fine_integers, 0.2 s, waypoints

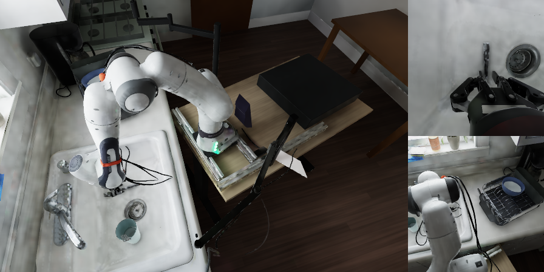R 508 -37 -155, -19 2 -98, 11 99 0, 36. Camera 336 534 922, -28 -49 -82, -87 49 0
50807,-3703,-15520,-1581,-29414,-107,3610

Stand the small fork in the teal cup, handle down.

51522,-3728,-16934,-1552,-29607,-119,3640
